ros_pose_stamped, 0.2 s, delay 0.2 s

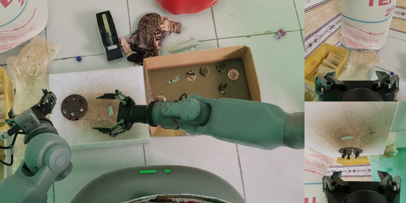R 357 182 194, 9 92 -38, -100 9 0, 87. L 385 369 230, 60 43 -67, 59 -81 0, 96. Camera 114 15 1253, 26 1 -97, 2 -100 0
right_pose: {position: {x: 0.3570, y: 0.1822, z: 0.1942}, orientation: {x: -0.559, y: 0.615, z: 0.374, w: 0.411}}
right_gripper: {position: 0.0869}
left_pose: {position: {x: 0.3845, y: 0.3694, z: 0.2299}, orientation: {x: -0.870, y: -0.283, z: -0.384, w: 0.124}}
left_gripper: {position: 0.0961}

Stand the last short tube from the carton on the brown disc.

right_pose: {position: {x: 0.3525, y: 0.1774, z: 0.1976}, orientation: {x: -0.565, y: 0.610, z: 0.378, w: 0.407}}
right_gripper: {position: 0.0966}
left_pose: {position: {x: 0.3845, y: 0.3694, z: 0.2299}, orientation: {x: -0.870, y: -0.282, z: -0.384, w: 0.124}}
left_gripper: {position: 0.0965}
